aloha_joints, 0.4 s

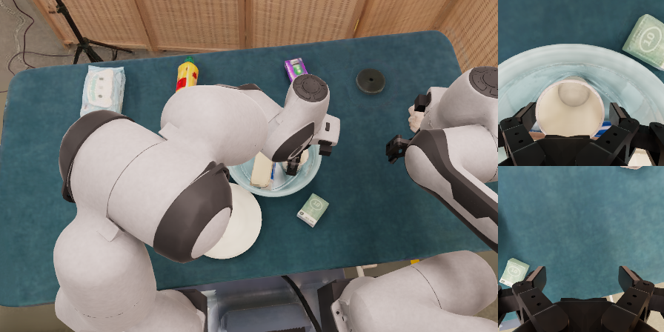R joints 16 -45 -36 -165 -30 122 -27, 297 -346 210, 0 0 -100, -22 -98 0, 85. L joints -26 16 -15 -134 8 149 12, 385 -94 80, 0 0 -100, -97 25 0, 85. Camera -28 49 1065, 37 -2 -93, -7 -100 0
[-0.450, 0.273, -0.266, -2.340, 0.139, 2.596, 0.207, 1.00, 0.273, -0.788, -0.628, -2.874, -0.515, 2.128, -0.476, 1.00]

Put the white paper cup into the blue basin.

[-0.456, 0.253, -0.269, -2.313, 0.121, 2.552, 0.189, 1.00, 0.273, -0.788, -0.628, -2.874, -0.515, 2.128, -0.476, 0.99]
